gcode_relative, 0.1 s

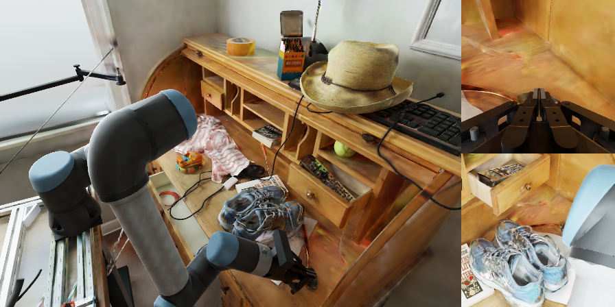R 512 -548 166, 75 -41 -52, -48 -88 0, 1. Camera 121 -761 856, 43 69 -58, 85 -53 0

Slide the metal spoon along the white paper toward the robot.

G91 G1 X-0.2 Y0.3 Z7.3 A0.2 B1.0 C1.5 S41.1
